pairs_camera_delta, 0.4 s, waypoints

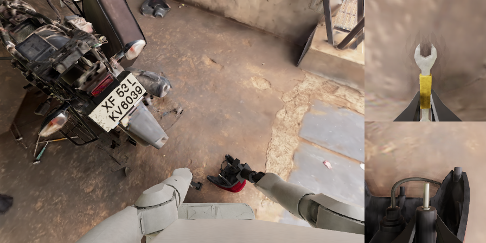R 308 285 1092, -45 -7 89, 67 -68 28, 19. L 16 377 1118, 3 44 90, -38 84 -40, 12. Base. Camera 1201, -3 -44 -90

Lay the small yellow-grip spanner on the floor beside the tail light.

R: position x=-2 y=+3 z=+6 rotation rx=+0.0 ry=-0.2 rz=+0.0 grip=-19 | L: position x=+0 y=+3 z=+6 rotation rx=+0.0 ry=-0.1 rz=+0.0 grip=-12 | base forward=+0 left=+0 turn_left=+0.0
